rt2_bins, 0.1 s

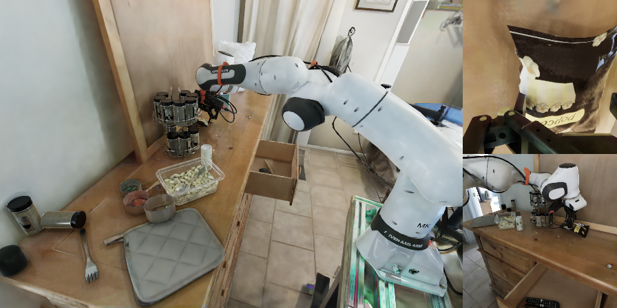R 845 -252 46, 37 6 -93, 85 37 36, 87. Camera 234 599 505, 38 -76 -53, -88 -47 5

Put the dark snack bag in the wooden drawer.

0 128 128 126 128 128 128 0
